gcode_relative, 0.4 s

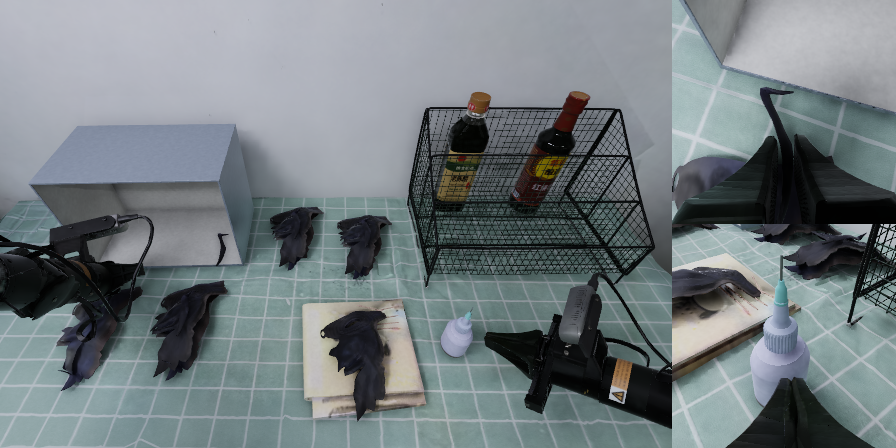R 261 -203 64, 56 72 -41, 80 -60 4, 0. L 390 416 40, 55 17 -81, 32 -95 2, 8. Camera 26 38 561, 69 -2 -72, -2 -100 1

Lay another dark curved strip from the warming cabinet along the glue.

T2 G91 G1 X-25.3 Y-2.9 Z13.1 A1.3 B1.8 C0.8 S3.4
